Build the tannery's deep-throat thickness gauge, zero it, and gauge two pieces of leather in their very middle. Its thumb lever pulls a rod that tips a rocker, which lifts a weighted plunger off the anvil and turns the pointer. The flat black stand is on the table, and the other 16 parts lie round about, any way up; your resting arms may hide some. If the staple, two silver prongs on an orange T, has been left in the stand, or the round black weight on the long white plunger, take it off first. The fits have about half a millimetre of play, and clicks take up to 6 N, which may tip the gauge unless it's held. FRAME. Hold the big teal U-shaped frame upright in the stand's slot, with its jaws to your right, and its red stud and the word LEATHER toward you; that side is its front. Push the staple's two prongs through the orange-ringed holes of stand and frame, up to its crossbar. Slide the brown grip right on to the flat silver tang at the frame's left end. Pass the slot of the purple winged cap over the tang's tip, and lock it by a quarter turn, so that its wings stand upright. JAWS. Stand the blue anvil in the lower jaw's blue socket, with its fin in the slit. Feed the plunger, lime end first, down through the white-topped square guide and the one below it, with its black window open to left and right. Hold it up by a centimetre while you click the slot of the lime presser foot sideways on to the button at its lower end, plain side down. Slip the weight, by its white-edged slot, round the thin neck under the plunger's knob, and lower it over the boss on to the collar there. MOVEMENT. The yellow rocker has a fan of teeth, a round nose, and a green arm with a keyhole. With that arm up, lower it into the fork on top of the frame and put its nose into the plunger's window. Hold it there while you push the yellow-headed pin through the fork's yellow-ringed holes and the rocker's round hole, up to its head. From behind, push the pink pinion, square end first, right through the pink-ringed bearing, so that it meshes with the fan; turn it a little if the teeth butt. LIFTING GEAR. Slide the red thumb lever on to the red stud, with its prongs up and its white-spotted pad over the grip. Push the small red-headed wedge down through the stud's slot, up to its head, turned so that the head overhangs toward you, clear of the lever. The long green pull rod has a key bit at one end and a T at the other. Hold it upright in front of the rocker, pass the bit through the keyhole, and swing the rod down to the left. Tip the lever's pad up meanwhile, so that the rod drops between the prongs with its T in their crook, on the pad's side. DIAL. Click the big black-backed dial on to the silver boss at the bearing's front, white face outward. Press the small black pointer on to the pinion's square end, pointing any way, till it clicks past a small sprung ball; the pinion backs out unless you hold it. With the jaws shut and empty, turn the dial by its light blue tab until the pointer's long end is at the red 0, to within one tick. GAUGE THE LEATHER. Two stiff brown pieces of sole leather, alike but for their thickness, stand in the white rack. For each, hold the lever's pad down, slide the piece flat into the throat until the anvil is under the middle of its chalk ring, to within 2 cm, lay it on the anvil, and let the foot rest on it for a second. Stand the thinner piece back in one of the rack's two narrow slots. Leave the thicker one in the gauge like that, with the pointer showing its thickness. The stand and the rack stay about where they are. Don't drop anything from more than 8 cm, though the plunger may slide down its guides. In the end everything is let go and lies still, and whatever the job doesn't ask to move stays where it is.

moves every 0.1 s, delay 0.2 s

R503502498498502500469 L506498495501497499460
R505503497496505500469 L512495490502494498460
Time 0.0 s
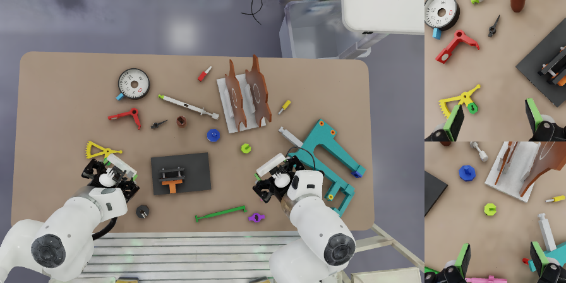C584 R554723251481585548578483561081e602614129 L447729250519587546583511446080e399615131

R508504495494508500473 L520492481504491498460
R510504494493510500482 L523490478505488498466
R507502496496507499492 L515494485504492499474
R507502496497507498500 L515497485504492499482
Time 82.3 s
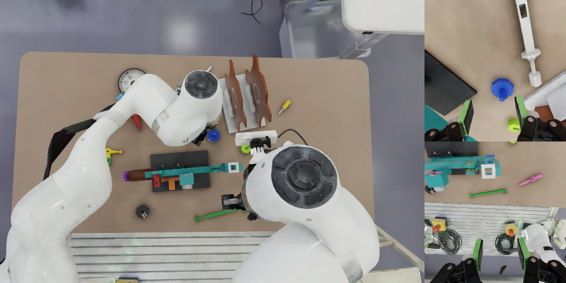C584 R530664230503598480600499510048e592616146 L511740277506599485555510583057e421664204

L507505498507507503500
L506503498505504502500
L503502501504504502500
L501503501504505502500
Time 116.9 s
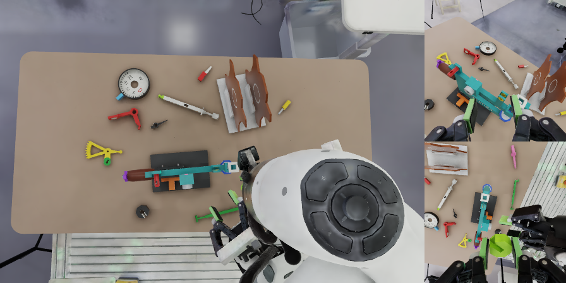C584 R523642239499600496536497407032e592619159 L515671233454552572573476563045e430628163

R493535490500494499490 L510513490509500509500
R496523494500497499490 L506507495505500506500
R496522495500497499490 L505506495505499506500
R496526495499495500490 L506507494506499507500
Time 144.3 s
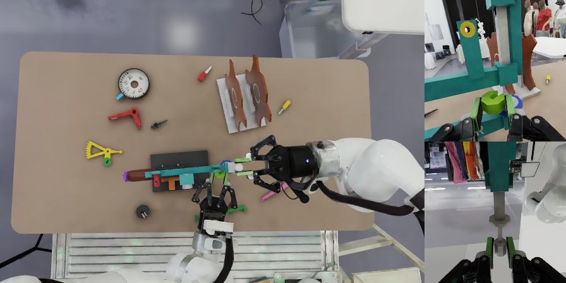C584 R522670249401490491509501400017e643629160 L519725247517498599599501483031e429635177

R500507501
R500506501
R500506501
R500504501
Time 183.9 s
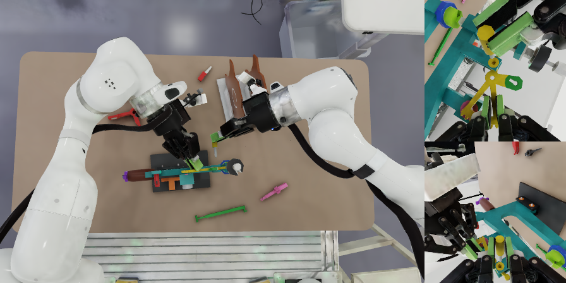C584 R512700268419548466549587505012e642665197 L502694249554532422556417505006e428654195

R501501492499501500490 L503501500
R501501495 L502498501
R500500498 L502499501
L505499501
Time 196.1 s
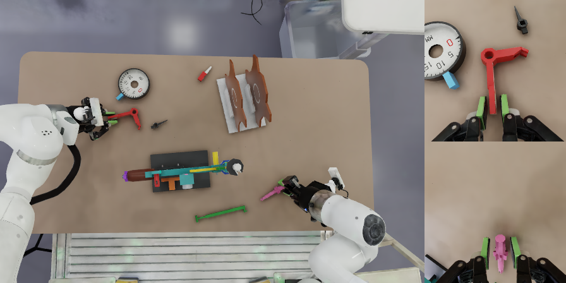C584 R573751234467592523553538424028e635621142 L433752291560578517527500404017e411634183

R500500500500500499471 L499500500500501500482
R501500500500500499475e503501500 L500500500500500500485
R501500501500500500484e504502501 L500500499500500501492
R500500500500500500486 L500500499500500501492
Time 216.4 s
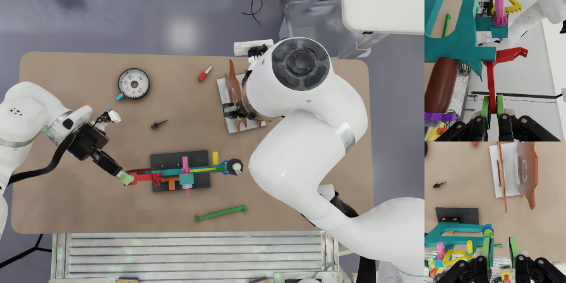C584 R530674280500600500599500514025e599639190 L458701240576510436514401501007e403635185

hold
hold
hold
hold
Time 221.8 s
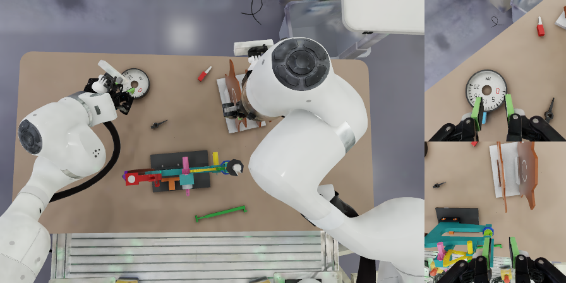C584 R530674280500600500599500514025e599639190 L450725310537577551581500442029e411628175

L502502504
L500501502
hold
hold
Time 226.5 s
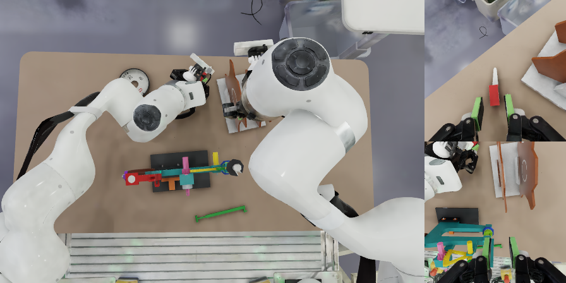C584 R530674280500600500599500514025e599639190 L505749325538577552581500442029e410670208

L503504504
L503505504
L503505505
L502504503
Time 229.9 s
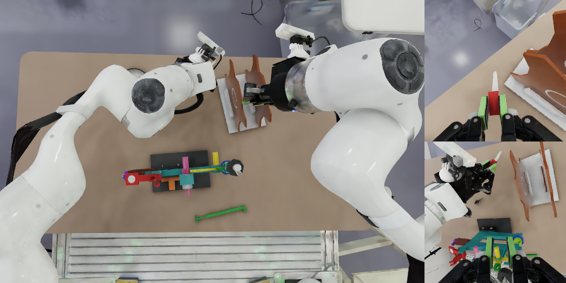C584 R530666288460591509591541493018e620636185 L508717321537584541581492443014e410658203

R499494506501506511500 L501467492496503496490
R499493506502506511500 L502466492496503495490
R500494506502506512500 L502467490496504494490
R501494505501506512500 L501467490497504493490
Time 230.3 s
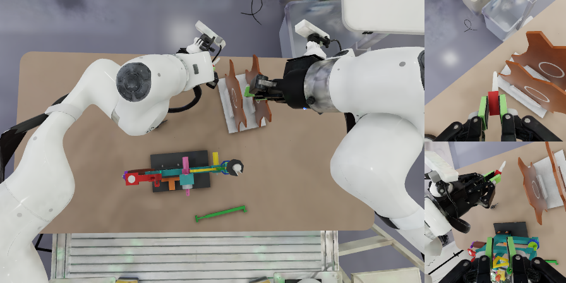C584 R530662291447583516582555486018e628636182 L510702318544583535579483440014e408655202

R500495506501506512500 L502466490498505491490
R499494506501505511500 L502467489498505491490
R499494506501506511500 L502468488498505491490
R501493506501506512500 L503468487499506490490
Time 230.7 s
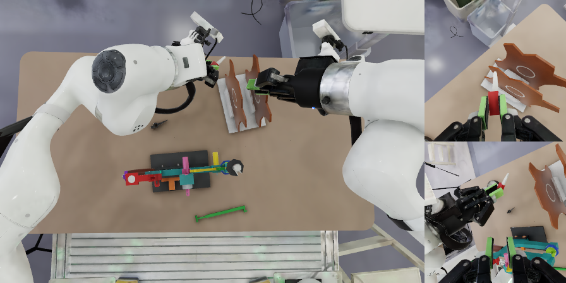C584 R530659294435573523570568481018e636638180 L512688314556578529572472436014e404653200

R501495506501506511500 L503468487500506490490
R500496506501505511500 L502470488501506489490
R499495506501505510500 L503474488501506489490
R499496505501505509500 L504479489501505490490
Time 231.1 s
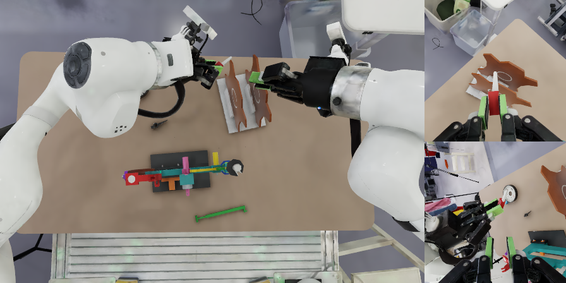C584 R531657296428563529558578477018e641640179 L513676309567570524563464431014e399651199

R501499503500503505500 L501488494501503495490
R500499502500502504500 L501488494501502496490
R499498503500502504500 L502487494501502495490
R499500503501502504500 L500488495501502494490
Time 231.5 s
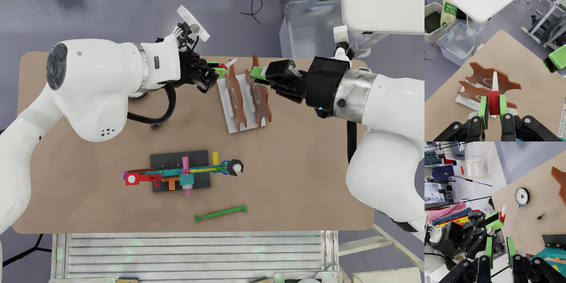C584 R531654298423554534548584475018e644642179 L515668305576562521554458427014e394651199

R499501503500501503500 L498492497501502495490
R500501503500501502500 L500493497501502497490
R498502504 L501493497501501498490
R495503504 L500493497500501497490
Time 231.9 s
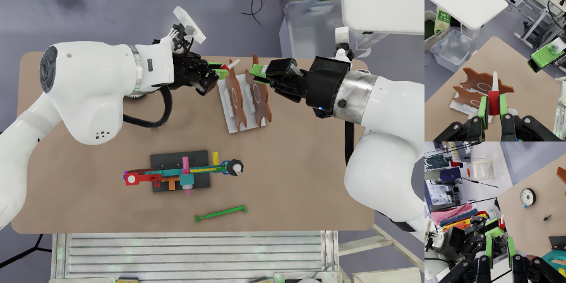C584 R530654299421550536543586474018e645643179 L515664303580556519549456425014e391651199

R493504506 L499494498500501497490
R495503507 L498494498501502497490
R498503505 L499496499
R500503503 L500498500
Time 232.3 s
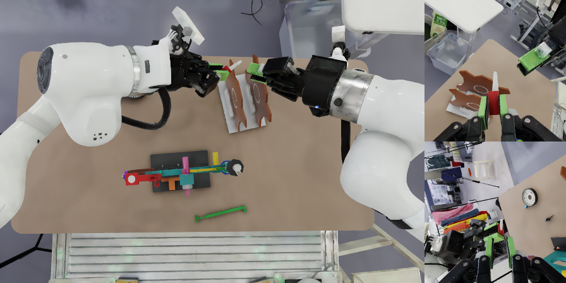C584 R528654300421550536543587475018e644643180 L516662302582554519547455424014e390651199

R501502502 L499499501
R501502502 L499498501
R501502502 L499498501
R500502502 L499498501
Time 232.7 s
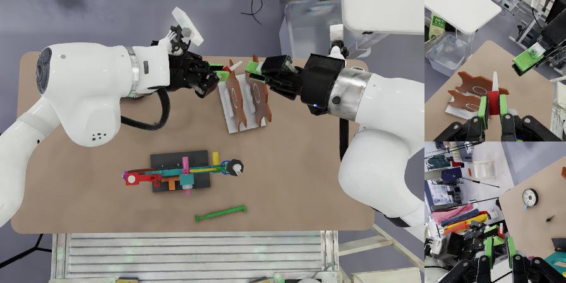C584 R528655301421550536543587474018e643643181 L516662302583553518546455423014e390652199

hold
hold
hold
hold
hold
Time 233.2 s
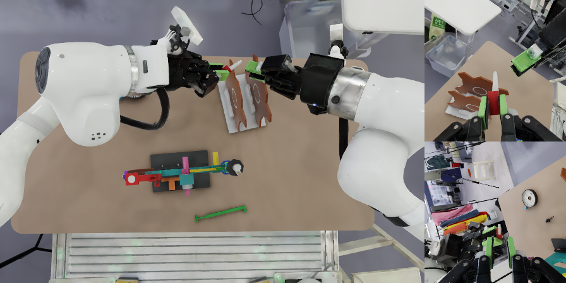C584 R528655301421550537543587474018e642643182 L516661302583553518546455423014e389652199

hold
R494504503500501501500
R490507505
R489507505
R493504504
R496503504
R494504503
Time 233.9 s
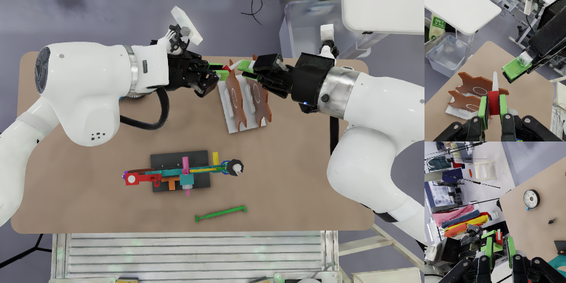C584 R524657303421549537542587474018e640644183 L516661302583553518546455423014e389652199

R494504503
R495503503
R495504503
R494503503
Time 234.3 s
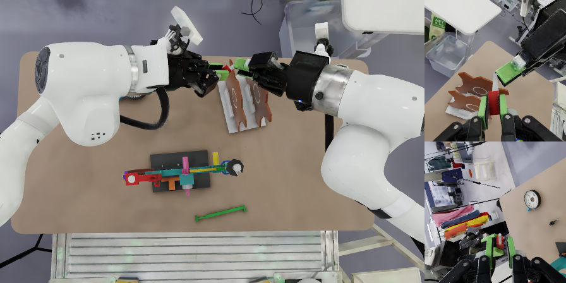C584 R522659304421549537542587474018e639644185 L516661302583553518546455423014e389652199

R497502502
hold
R501500500500500500482
R500500500500500500482
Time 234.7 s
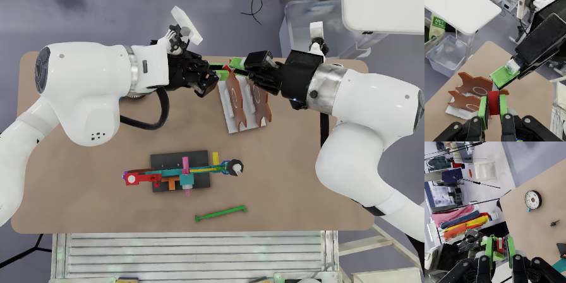C584 R521659305421549537542587474018e638644186 L516661302583553518546455423014e389652199

R500500499500500500486
R500500499500500500495
hold
hold
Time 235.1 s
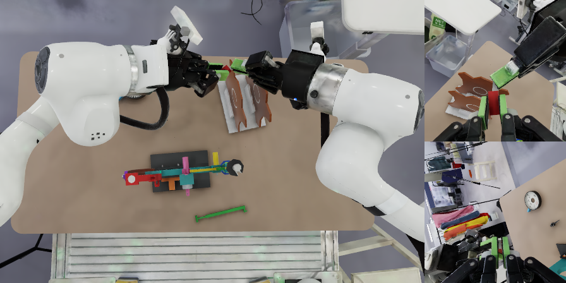C584 R521660305421549537542587474004e638644186 L516661302583553518546455423014e389652199

hold
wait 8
L500500500500499500514
L500500500500499500511
L500500500500500500511
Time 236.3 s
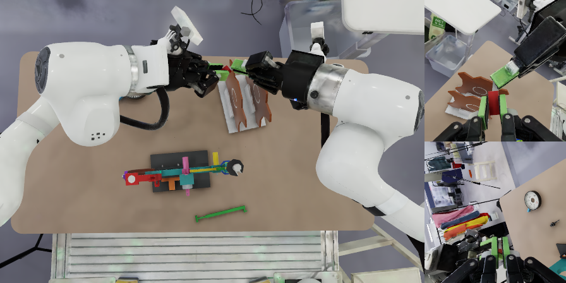C584 R521660305421549537542587474004e638645186 L516661302583553518546455423014e389652199

R501501502
R502501502
hold
hold
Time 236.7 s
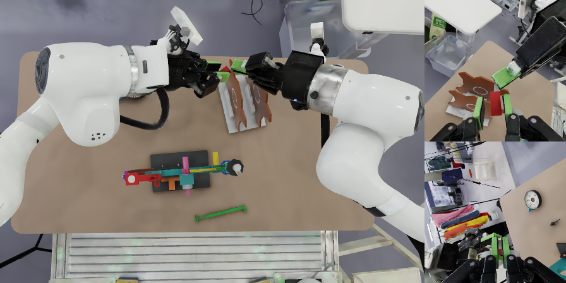C584 R521660304421549537542587474004e638645186 L515661302583553519546455423025e389652199

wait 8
L492495498
L484490497
R502500497497500500496 L481489490503499501500
R503501495494499500496 L487492483505498502500
R507501490489498499496 L502498473510497503500
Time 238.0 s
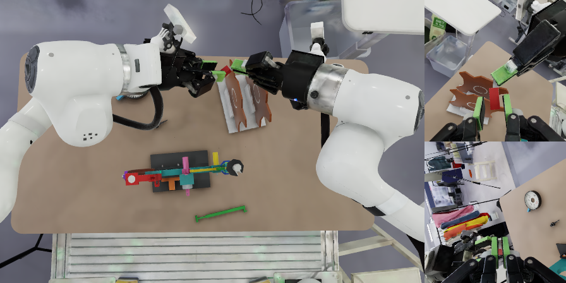C584 R521660304421549537542587473004e638645186 L510658301583553519546456423025e386649197

R508501487487497499496 L509500470513496505500
R510501485485496498496 L513503467515495505500
R510501485484496498496 L513503468516495505500
R507500490489498499496 L508503478511496503500
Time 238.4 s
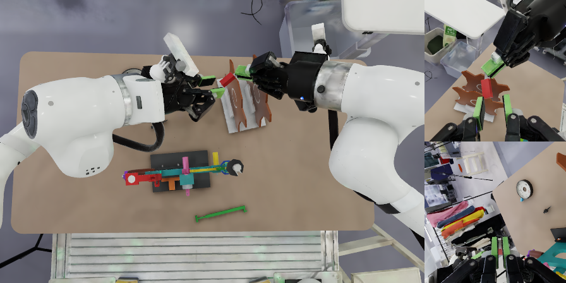C584 R524661300421556524544580459004e638644185 L514657290578553532551474418025e382640188

R506500490489498499496 L508503478510497503500
R506504486486497498496 L510502476514497504500
R507500490489497498496 L510503476511496503500
R508499491489498499496 L511504475511496503500
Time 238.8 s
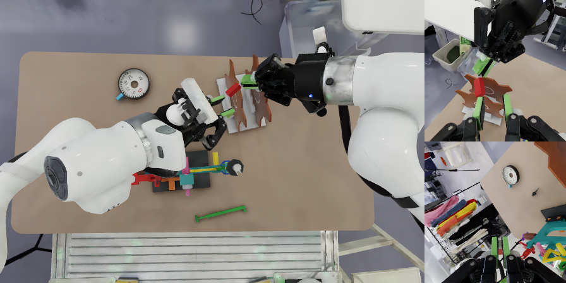C584 R527662294422562509548569446004e637645186 L518657280574550545556493417025e385630177

R507503486485497499496 L509500477514496504500
R507501490489497499496 L507503480510497503500
R508499491488497499496 L509505480507497502500
R508502485484497498496 L507500486509498502500
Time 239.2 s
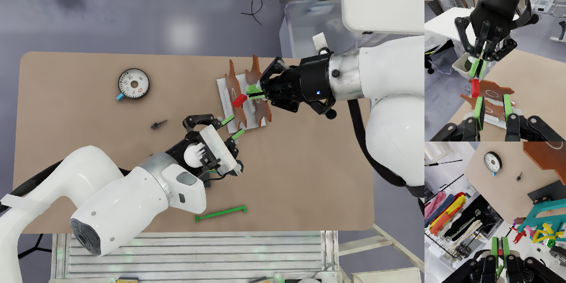C584 R531662290423564496552559438004e635646188 L524659269568546557560509420025e395621163

R512502483481496498496 L509506491507498502500
R512501485482496499496 L515510496503498501500
R505500491490497500496 L508502503
R504500493491498500496 L499502504
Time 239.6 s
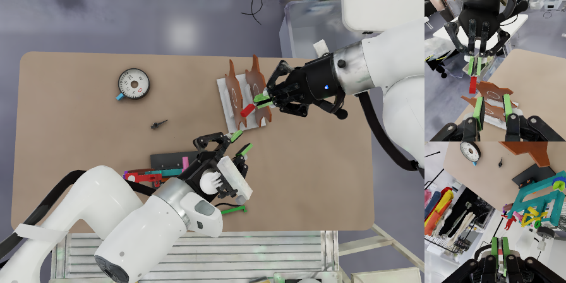C584 R535664283426563477556540428004e632648192 L528659265566543562561517423025e405618154

R506500490489498498496 L498502500
R507500489489497499496
R504499497494499500496
R503500495495499500496
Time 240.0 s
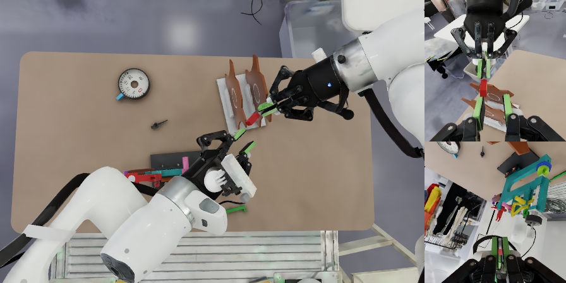C584 R537664280428560466559529425004e629651195 L528660266566542563562518423025e408618153

R504500494494499500496
R504500493493498500496
R503500496494499500496
R503499495494499499496
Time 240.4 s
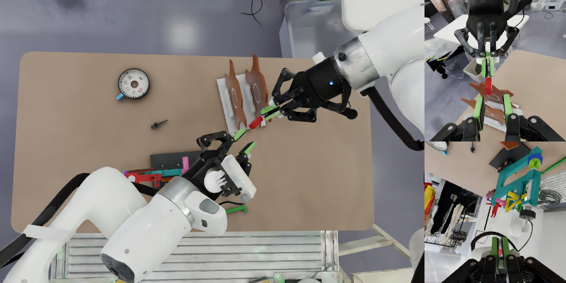C584 R538664278428558461560523424004e628652197 L528660266566542563562518423025e408618153

R504499494494499499496
R503500496496499500496
hold
hold
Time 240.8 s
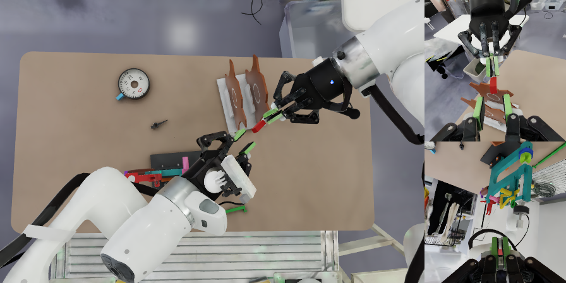C584 R539664276430556456562516423004e626654198 L528660266566542562562518423025e408618153

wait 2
L504502504
L505503505
L509505507
L507503507499501500500
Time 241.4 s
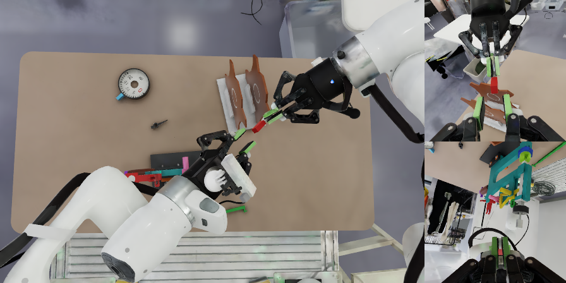C584 R539664276430555455562516423004e626654199 L529661267566542562562518423025e408618154

L506504508
L505504509
L507503506
L507502503
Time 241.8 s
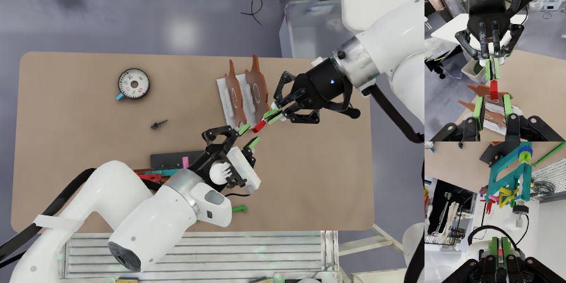C584 R539664276430555455562516423004e626654199 L531663270566543562561517423025e410620158

L504502505
L504503506
L506502505
L504501503
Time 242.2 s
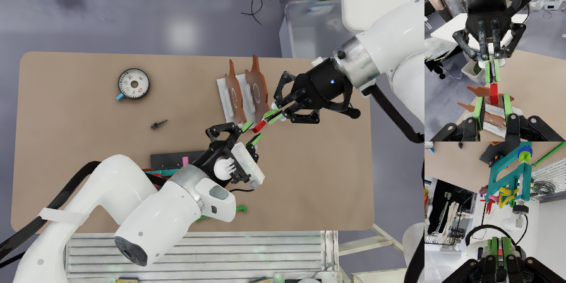C584 R540664276430555455562516423004e626654199 L533664271566543561561517423025e411621160

L502501501
L500500501500499500475
L500500501500499500475
L500499500501500500478
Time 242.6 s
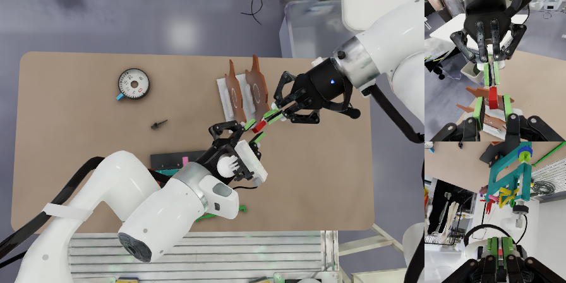C584 R540664276430555455562516423004e626654199 L534665272566543561561516423022e413621161

L500499500500500500486
L500499501500500500489
L500499501500500500489
L500499501500500500489
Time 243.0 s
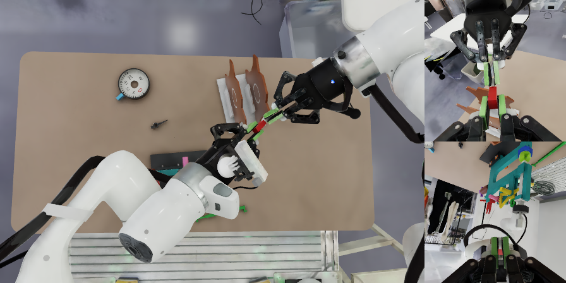C584 R539664276430555455562516423004e626654199 L534664272566543562561517423011e413621161

hold
hold
hold
hold
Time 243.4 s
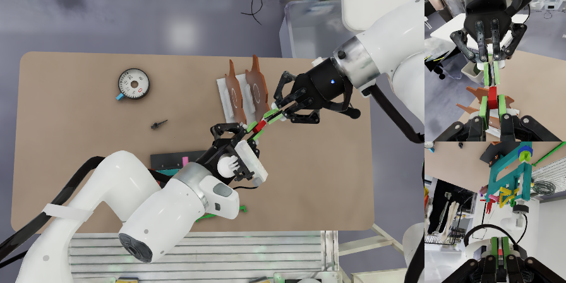C584 R539664276430555455562516423004e626654199 L534664272566543562561517423011e413621161

hold
hold
hold
hold
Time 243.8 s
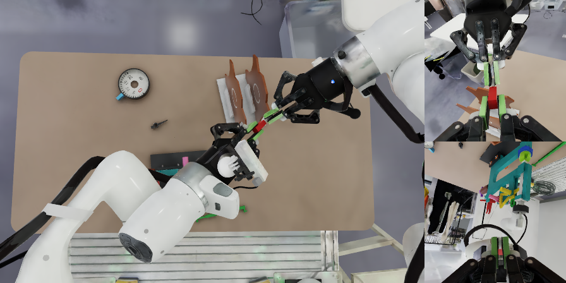C584 R539664276430555455562516423004e626654199 L534664272566543562561517423011e413621161

R500500500500500500514
R500500500500500500511
R500500500500500500510
L500504498
R500499502 L501504497
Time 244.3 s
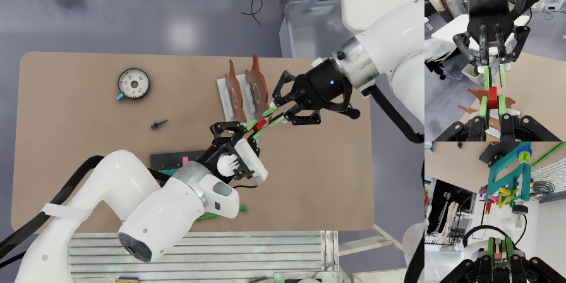C584 R539665276430555455562516423016e626654199 L534663273566542562562517423011e413621161

R500499502 L500501498
R499499501
hold
hold
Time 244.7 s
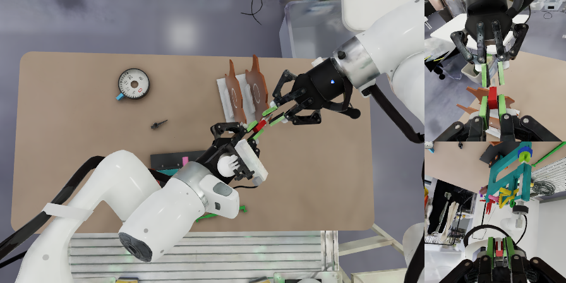C584 R540664276430555455562516423015e626654199 L534664273566542562561517423011e413621161

hold
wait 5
R507495504 L496501498498498501490
R514490508 L493501495496496502490
R514489508500501499500 L487501491494493503490
